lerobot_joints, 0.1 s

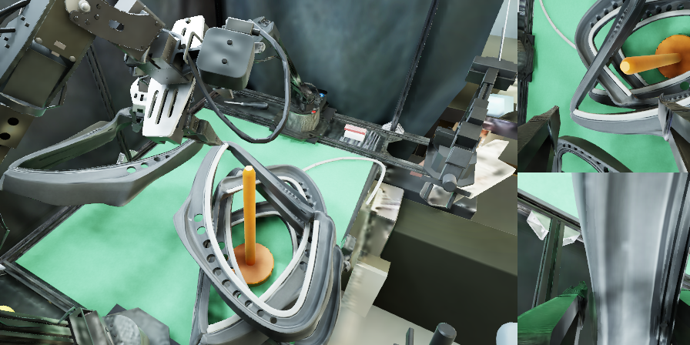R joints -33 31 -39 -3 82 -159, 317 10 206, 20 19 -96, -60 80 3, 44. L joints -25 -24 -19 1 94 57, -109 204 470, -24 -57 -78, -21 82 -53, 67. Camera -335 523 723, 34 -65 -68, -89 -47 1
{"right_j1.pos": -33.3, "right_j2.pos": 30.5, "right_j3.pos": -38.9, "right_j4.pos": -2.5, "right_j5.pos": 81.9, "right_j6.pos": -159.3, "right_grip.pos": 58, "left_j1.pos": -24.9, "left_j2.pos": -24.0, "left_j3.pos": -18.8, "left_j4.pos": 1.4, "left_j5.pos": 93.8, "left_j6.pos": 56.8, "left_grip.pos": 89}

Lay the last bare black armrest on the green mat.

{"right_j1.pos": -32.8, "right_j2.pos": 33.9, "right_j3.pos": -41.7, "right_j4.pos": -1.6, "right_j5.pos": 80.4, "right_j6.pos": -160.7, "right_grip.pos": 0, "left_j1.pos": -23.0, "left_j2.pos": -23.5, "left_j3.pos": -20.0, "left_j4.pos": 1.0, "left_j5.pos": 93.6, "left_j6.pos": 54.8, "left_grip.pos": 90}
